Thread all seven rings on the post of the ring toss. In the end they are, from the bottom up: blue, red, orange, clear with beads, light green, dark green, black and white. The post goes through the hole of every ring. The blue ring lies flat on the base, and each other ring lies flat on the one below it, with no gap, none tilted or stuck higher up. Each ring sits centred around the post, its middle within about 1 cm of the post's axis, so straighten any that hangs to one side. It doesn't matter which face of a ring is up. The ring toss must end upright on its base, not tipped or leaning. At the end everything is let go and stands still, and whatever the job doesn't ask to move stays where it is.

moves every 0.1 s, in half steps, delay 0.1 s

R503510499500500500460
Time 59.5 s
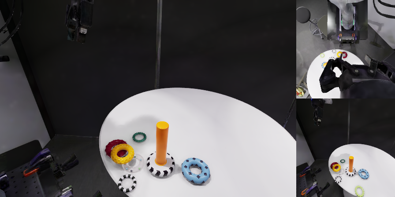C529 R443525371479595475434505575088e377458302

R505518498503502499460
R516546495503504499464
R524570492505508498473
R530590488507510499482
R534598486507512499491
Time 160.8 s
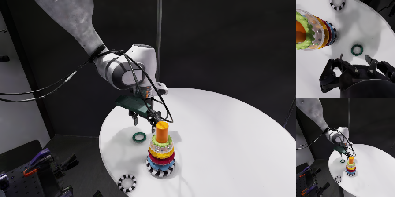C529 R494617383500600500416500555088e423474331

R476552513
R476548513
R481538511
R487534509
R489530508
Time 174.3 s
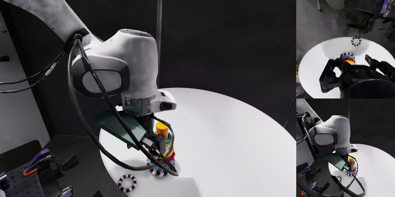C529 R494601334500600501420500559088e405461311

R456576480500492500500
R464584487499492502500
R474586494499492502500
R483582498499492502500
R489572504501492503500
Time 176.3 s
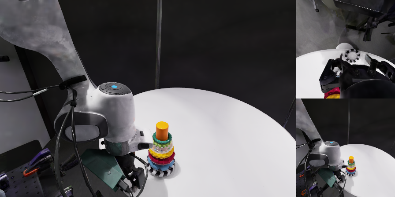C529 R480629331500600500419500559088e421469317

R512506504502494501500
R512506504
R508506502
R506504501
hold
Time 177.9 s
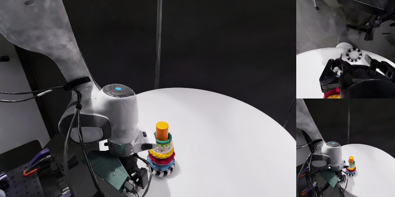C529 R482631331500600501417499556088e423470317

R498498499500500500460
R498498499500500500460
R498498499500500500460
R496500500500500500460
R497492501500500500460
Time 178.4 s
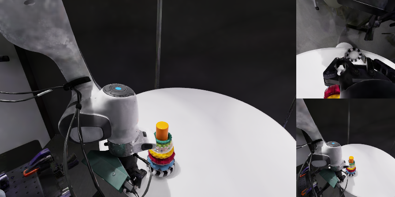C529 R482630331500600501417499556061e423470317

R497486501500500500460
R499464502
R501442503
R506404505
R510376507
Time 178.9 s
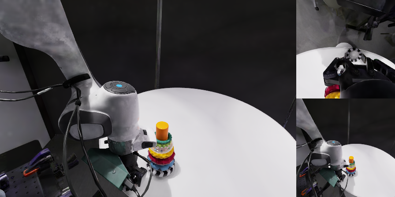C529 R482628331498600501417498556061e420468316

R512350508
R514334507
R518328509
R522328509496502496490
R533338514496502496490
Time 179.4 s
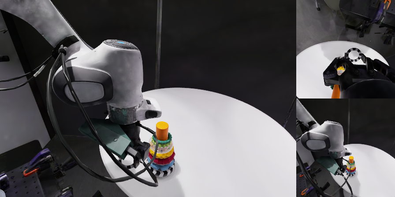C529 R484606334498600502417497555061e403461311

R544346520496504496490
R564376529495504497490
R581400536495504497490
R591444541494504499490
R594478540494506499490
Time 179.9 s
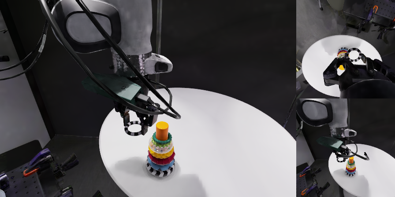C529 R490578339499600503416498554061e389458306

R589506537493506501490
R572518527493506501490
R564524521495504502490
R556524517495504502490
R553520515496504500490
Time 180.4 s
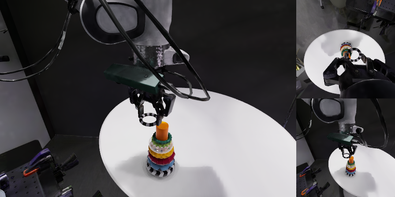C529 R501576346499600503416498555061e398459310

R550518516496504500490
R546516516496504500490
R542516514496506500490
R538516512496506498490
R537516512496506498490
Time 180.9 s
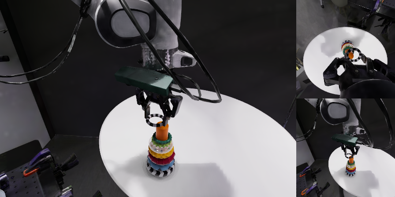C529 R505578348499600502416498554061e403461312

R537516512496506498490
R533512510496506498490
R532510507496506498490
R529510505496506498490
R525508504496506498490
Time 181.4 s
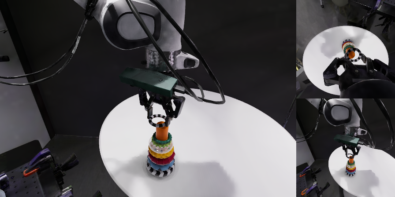C529 R507579349499600502416498554061e405462313

R523508503496504498490
R523506503496504498490
R520506501
R516506499
R510504498
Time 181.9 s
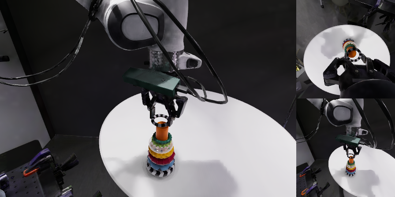C529 R509580350499600501417498556061e407462314

R504502496
hold
R499498497
R497498496
R496498498
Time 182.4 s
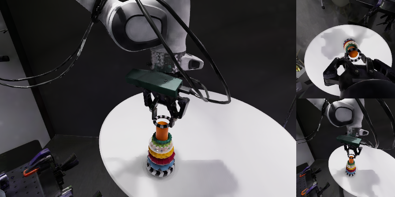C529 R511580350499600500417499556061e409463314

R496498498
R496498498
R496498498
R496498498
R496498500
R497500501
R497502501
R497512501
R498520499
R500534500
R500544500
R502546501
R504546502
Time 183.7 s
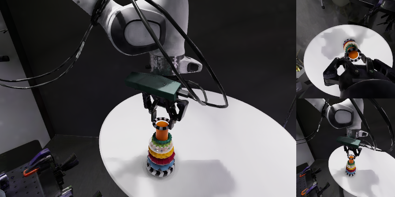C529 R510583349499600500417499556061e409463315

R504540502
R504536502
R504532502
R504528502
R502528501
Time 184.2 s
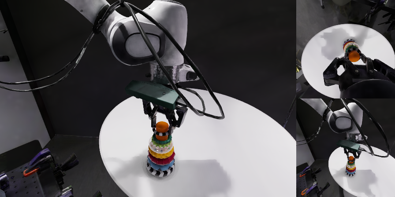C529 R510588349499600500417499556061e412464315

R500528500
R500524500500500500527
R500520500500500500527
R502516501500500500527
R502512501501500498520
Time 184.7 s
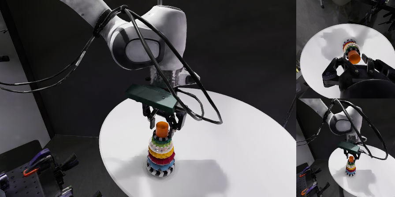C529 R510590349499600500417499556072e413465316

R502512501501500498512
R502512501
R500510500
R502508501
R502504501
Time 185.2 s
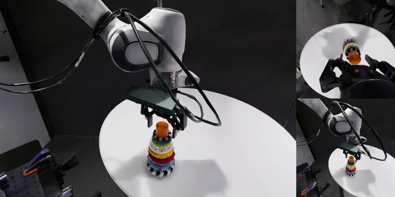C529 R510592349500600500417500556088e413465316

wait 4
R500490500
R500482500
R500456500
R500430500
R497408501
